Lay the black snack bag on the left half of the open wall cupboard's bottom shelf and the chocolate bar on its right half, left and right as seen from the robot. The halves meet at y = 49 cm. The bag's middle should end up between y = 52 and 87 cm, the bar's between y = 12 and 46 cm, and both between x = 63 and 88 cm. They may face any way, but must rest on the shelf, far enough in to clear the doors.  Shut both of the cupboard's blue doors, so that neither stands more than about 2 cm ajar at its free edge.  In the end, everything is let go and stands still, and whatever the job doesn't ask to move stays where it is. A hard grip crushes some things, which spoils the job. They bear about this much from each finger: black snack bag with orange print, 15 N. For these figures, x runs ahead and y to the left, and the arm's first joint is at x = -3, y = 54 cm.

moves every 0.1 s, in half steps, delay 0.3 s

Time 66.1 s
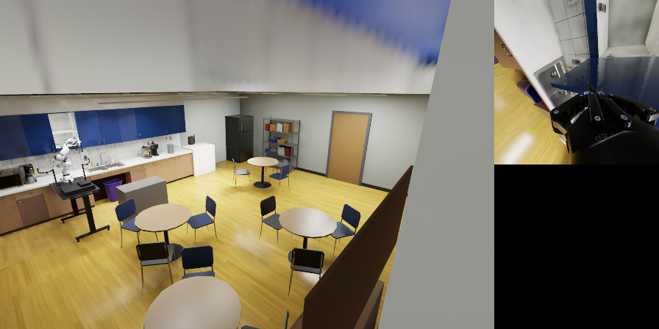C518 R000783999457552574476415546000e000820999

R577494600508506499500
R568494605508506499500
R552494593507506498500
R517494589507506498500
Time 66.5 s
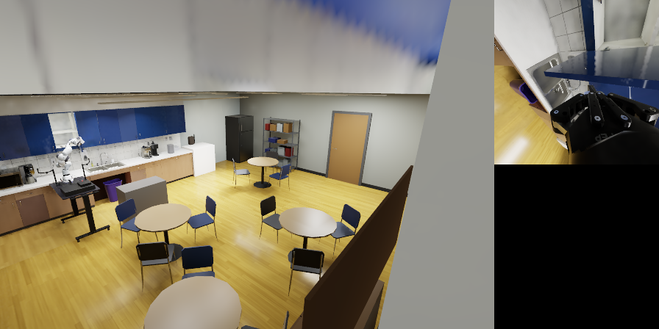C518 R000783999455548576478412542000e000818999

R487494586507506498500
R460496568507504498500
R447500553506502499500e485476516
R444504520503500500500e484488498
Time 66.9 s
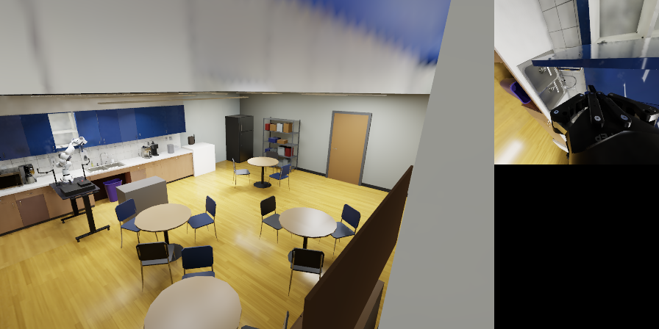C518 R000783999454544577479410538000e000816999

R445504493501498498500
R446504469501494498500
R444506452500492500500
R435508440498486499500
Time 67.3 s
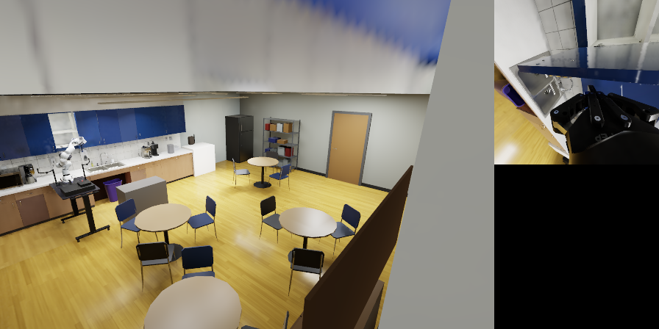C518 R000782999452543577478410536000e000815999

R426508433497482500500
R422508435496480499500
R419510441496480499500
R416512445495480496500
